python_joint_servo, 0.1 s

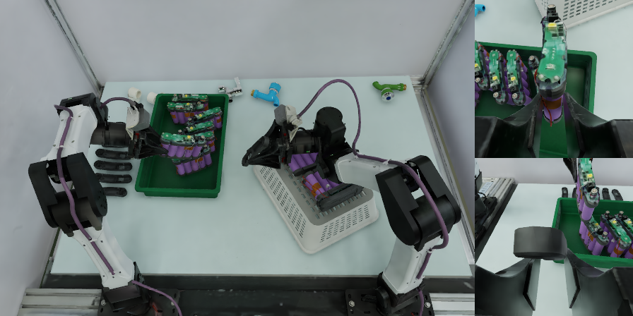R joints 24 103 55 49 -70 2, 314 16 210, -9 100 0, 100 9 -1, 26. L joints 14 110 92 -85 67 108, 358 249 194, 14 -92 -37, -99 -12 -9, 22. Camera -177 4 963, 54 6 -84, 2 -100 -6
right.servo_j([0.426, 1.805, 0.967, 0.860, -1.223, 0.040])
right.gripper.move(0.026)
left.servo_j([0.239, 1.917, 1.612, -1.482, 1.167, 1.890])
left.gripper.move(0.022)

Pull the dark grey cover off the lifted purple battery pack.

right.servo_j([0.426, 1.808, 0.968, 0.853, -1.223, 0.042])
right.gripper.move(0.000)
left.servo_j([0.241, 1.918, 1.607, -1.581, 1.215, 1.894])
left.gripper.move(0.000)
